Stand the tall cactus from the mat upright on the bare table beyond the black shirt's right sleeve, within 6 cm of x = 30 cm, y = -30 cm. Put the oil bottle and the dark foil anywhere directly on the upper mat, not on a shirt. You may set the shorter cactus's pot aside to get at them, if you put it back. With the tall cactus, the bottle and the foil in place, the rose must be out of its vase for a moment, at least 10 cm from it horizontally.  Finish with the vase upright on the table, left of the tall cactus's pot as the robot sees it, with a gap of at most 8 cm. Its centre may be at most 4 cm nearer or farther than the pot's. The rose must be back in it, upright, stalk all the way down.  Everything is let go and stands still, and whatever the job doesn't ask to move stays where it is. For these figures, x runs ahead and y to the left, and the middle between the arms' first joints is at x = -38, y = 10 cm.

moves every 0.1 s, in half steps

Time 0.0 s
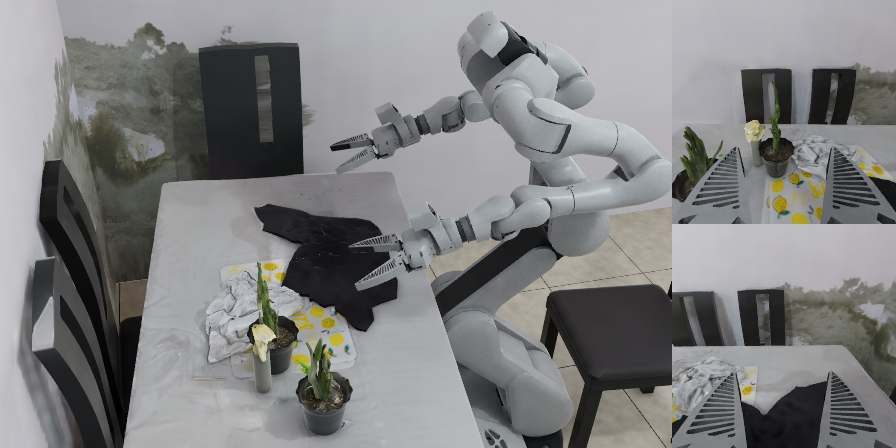C535 R498766703408537486485500599118e661716704 L512764577407537493490494599119e675714593

R497506495e498506500
R491520480496498499500e490520498
R481542456492494501500e480542497
R470558428488490500500e467562494
R457564399487486502500e455578492
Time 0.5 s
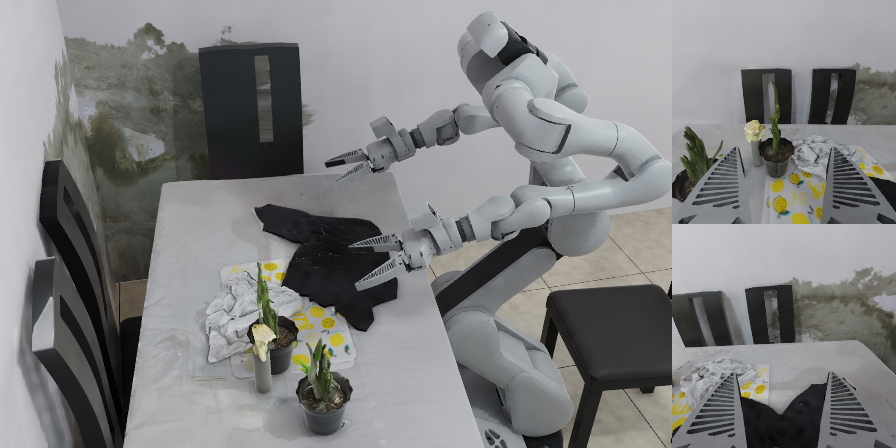C535 R494776691409536479481507598118e656724703 L512764577407537493490494599119e675714593

R448570369487480504500e441588490
R443568340485474504500e427594489
R438558317487470504500e415594489
R442550299493464507500e403590487
R451544291497460508500e395584488
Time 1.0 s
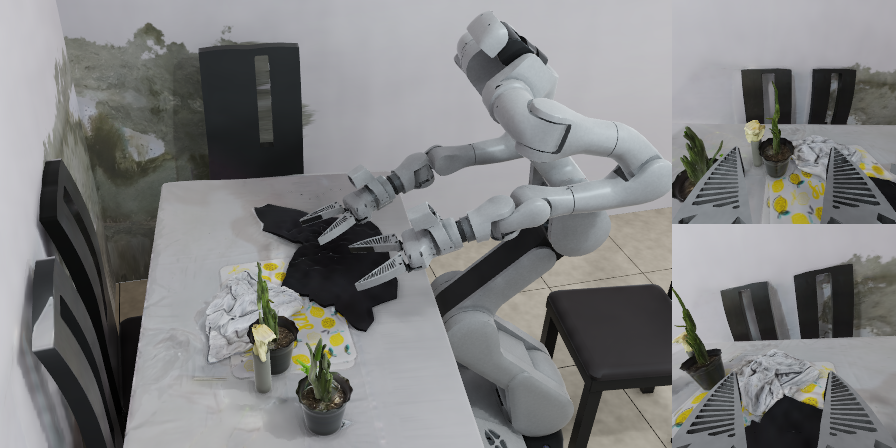C535 R482793644418531452455517588118e637745700 L512764577407537493490494599119e675714593

R459534292501460508500e390574489
R470528302506460511500e388564489
R480530324510460512500e390552491
R488528350512462512500e396540492
R491526379514468513500e408530492
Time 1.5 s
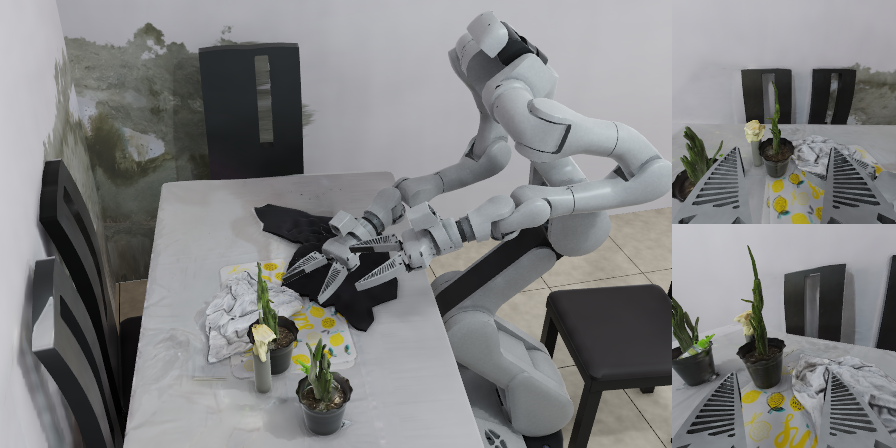C535 R480802598437529428427508568118e612759697 L512764577407537493490494599119e675714593

R492524407514474511500e422520495
R493518438513482508500e442514496
R494512466509490506500e464508498
R498508489504496503500e486502500
R498506500
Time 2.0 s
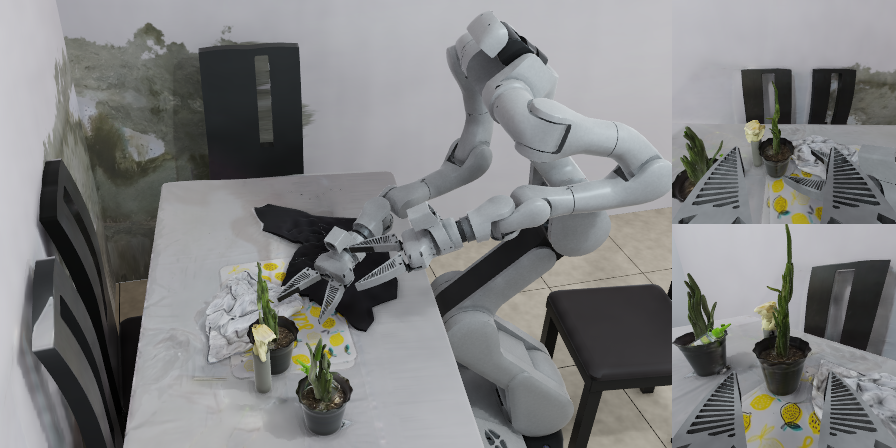C535 R479805586444531423419500559118e601762696 L512764577407537493490494599119e675714593

hold
hold
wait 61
R492508486
R482518475498500502500
R473520459495500503500
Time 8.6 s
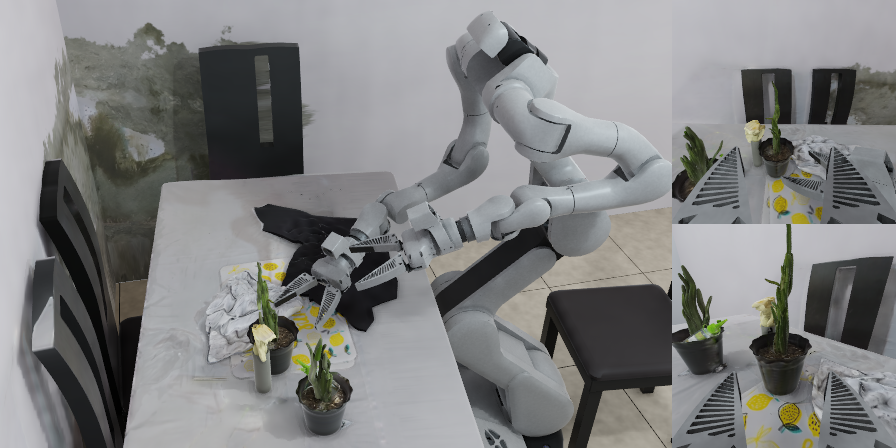C535 R477809584443531423419499559118e598762694 L512764577407537493490494599119e675714593

R468524450493500503500
R463520445493500503500
R467514447
R476504461
R481500466496498501500
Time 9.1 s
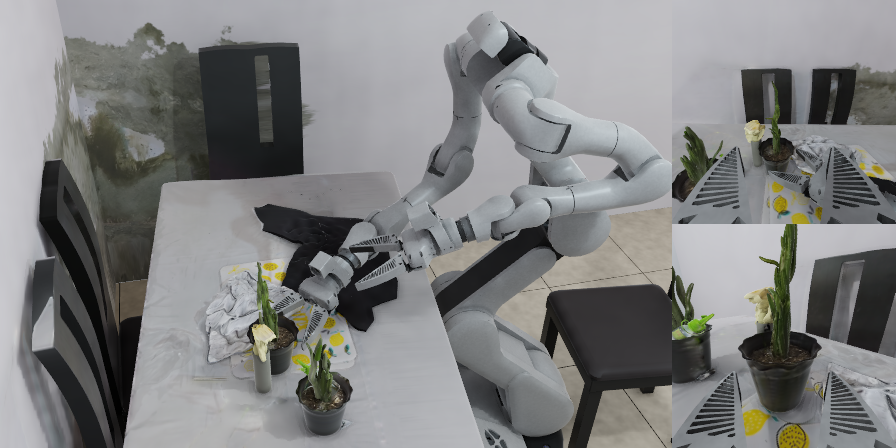C535 R469815574443528423419499559118e587760685 L512764577407537493490494599119e675714593

R483502469
R483500471
R486498473
R493496483
R496496485
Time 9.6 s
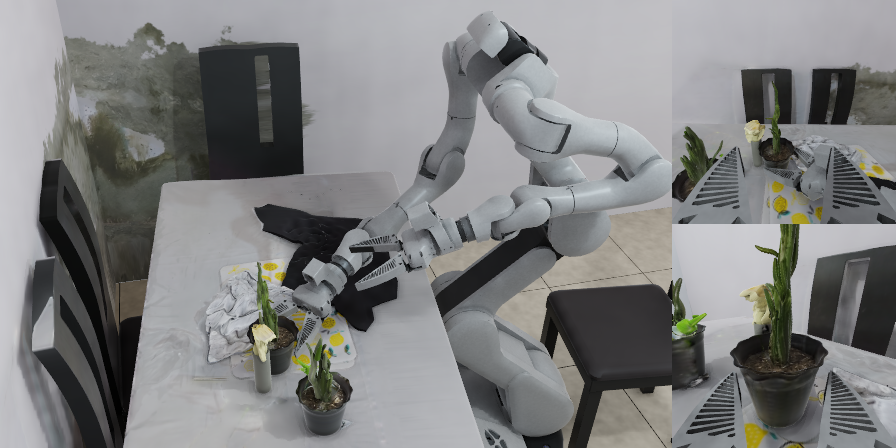C535 R465816569443527422419499559118e580759681 L512764577407537493490494599119e675714593

R496498485
R495498483e484498501
R495498485e481500503
R489502492
R493502491
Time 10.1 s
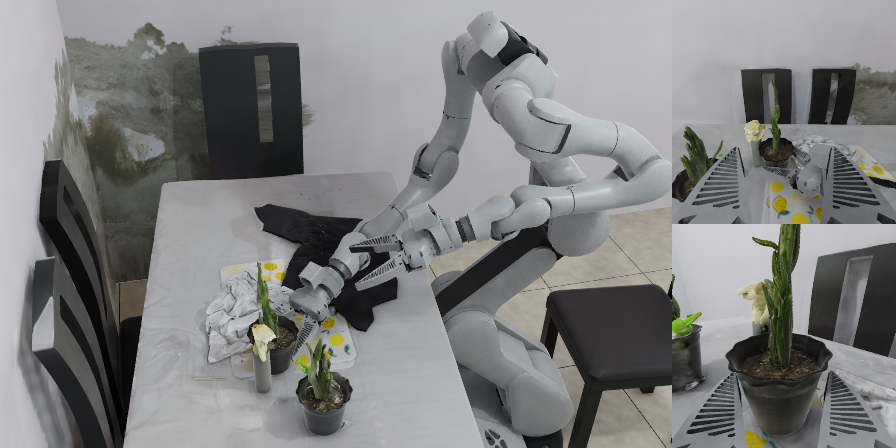C535 R464817567443527422419499559118e577758681 L512764577407537493490494599119e675714593

R498496489
R501494492498500500460
R503496492498500500460
R503498494498500500460
R503498494500500500460
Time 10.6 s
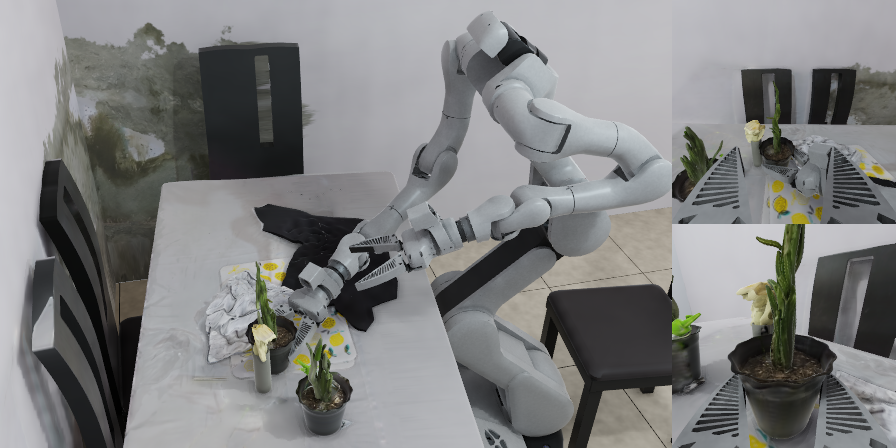C535 R463817566443526422419498559106e576758680 L512764577407537493490494599119e675714593

R503498494500500498460
R503498496
R503498496
R503498496
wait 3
R503482505
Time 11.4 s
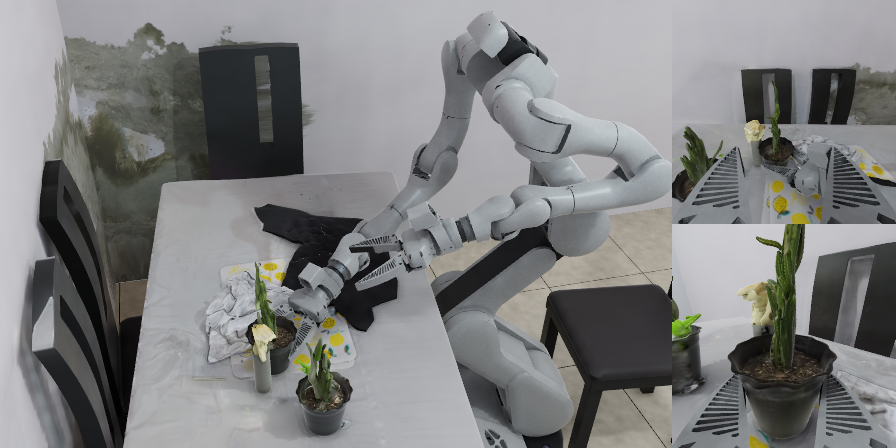C535 R464816566444527422419499558106e577758681 L512764577407537493490494599119e675714593

R506464511
R514442539
R520432562
R515438576500504502490
R511448575
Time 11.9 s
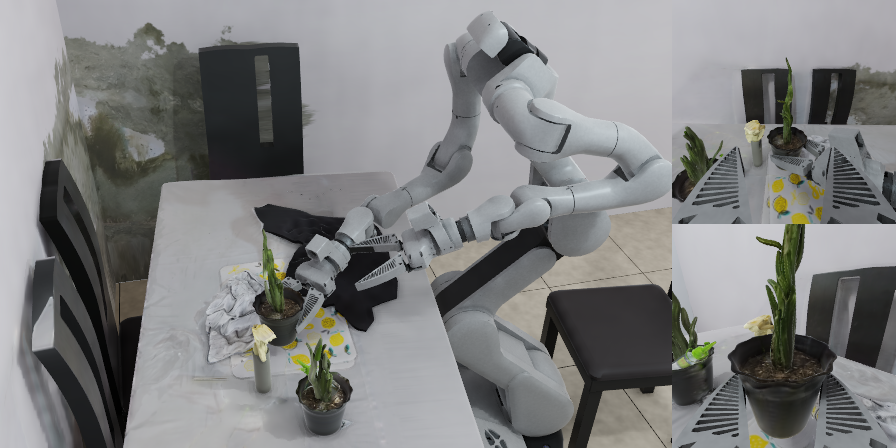C535 R468800576443526422419500559106e588762691 L512764577407537493490494599119e675714593

R503464576502506500490
R493472576502510500490
R490478571502510500490
R481486572500510500490
R475494575500512502490
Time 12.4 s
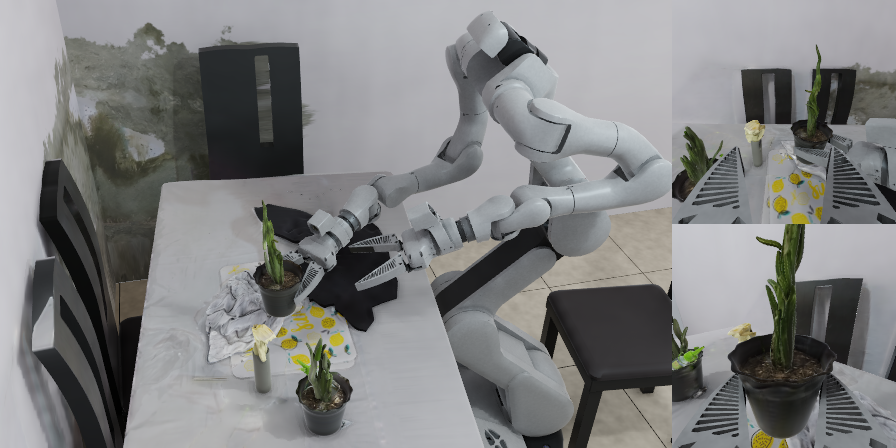C535 R466795593438527427424500565106e596763698 L512764577407537493490494599119e675714593

R475498573502514502490
R474494571500514502490
R471496574500514500490
R469498574500514500490
R471498572500514502490
